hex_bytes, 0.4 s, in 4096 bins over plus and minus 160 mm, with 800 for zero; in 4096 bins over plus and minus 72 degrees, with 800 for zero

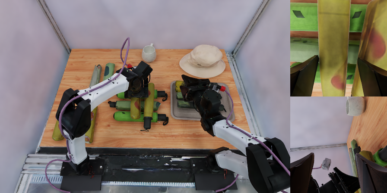R 178 662 466, -19 14 97, 4 99 -14, 70. L -56 759 447, 0 91 41, 100 -1 1, 68. Camera 859, -1 86 51, 100 2 0

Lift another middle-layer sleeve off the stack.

7F28167FC7F67FA80234C7BF7BE8A98237EB800384
